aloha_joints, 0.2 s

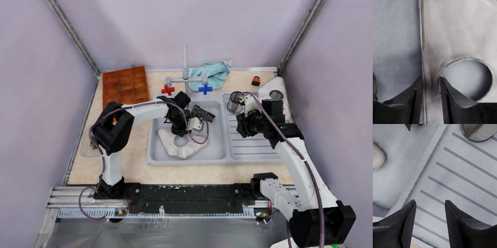R joints 6 52 44 -39 -17 -19, 243 -242 163, 61 35 -71, 51 -86 0, 41. L joints -40 115 78 -41 24 61, 280 19 28, -12 -43 -89, -97 23 2, 23. Camera -128 -28 855, 49 3 -87, 1 -100 -3
[-0.695, 2.007, 1.363, -0.714, 0.411, 1.066, 0.27, 0.099, 0.909, 0.769, -0.688, -0.294, -0.323, 0.47]

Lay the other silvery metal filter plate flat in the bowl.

[-0.695, 2.007, 1.363, -0.714, 0.412, 1.066, 0.09, 0.099, 0.909, 0.769, -0.688, -0.294, -0.323, 0.43]
